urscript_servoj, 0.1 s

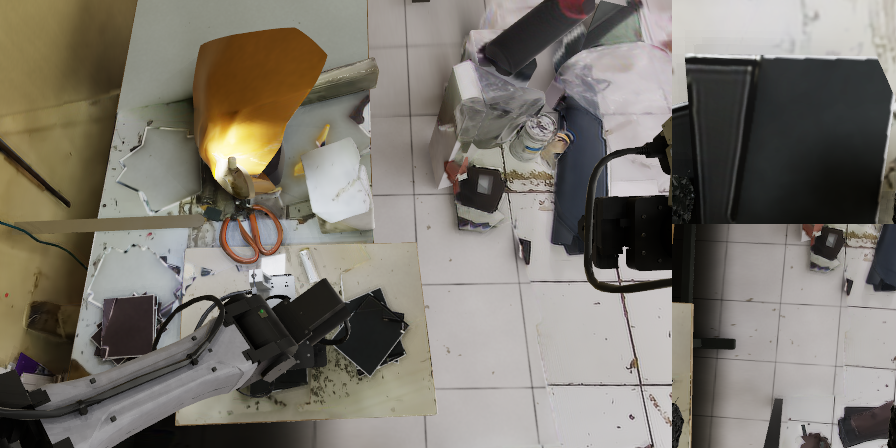R joints -13 77 98 -85 -7 -11, 271 -348 305, 46 3 -89, 1 -100 -2, 94. L joints -56 105 66 -47 -11 -58, 215 50 28, 19 4 -98, 4 -100 -4, 90. Camera 74 -30 799, 40 -2 -92, -4 -100 0
servoj([-0.2218, 1.3384, 1.7065, -1.4797, -0.1173, -0.1979]) # right
rq_move(0) # right
servoj([-0.9701, 1.8394, 1.1587, -0.8127, -0.1857, -1.0110]) # left
rq_move(11) # left

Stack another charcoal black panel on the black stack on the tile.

servoj([-0.9707, 1.8465, 1.1463, -0.7934, -0.1857, -1.0113]) # left
